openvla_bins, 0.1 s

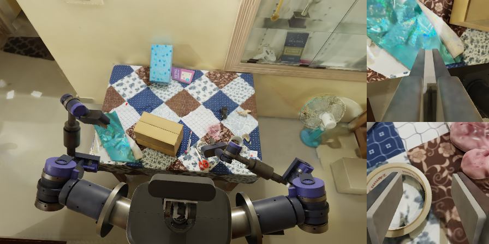R 165 139 1444, -18 -17 97, 97 -21 14, 39. L -435 26 1249, 21 39 90, 97 6 -25, 0. Camera 1391, 2 -49 -87

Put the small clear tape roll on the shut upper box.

128 130 135 128 128 128 110 128 128 128 128 128 128 0
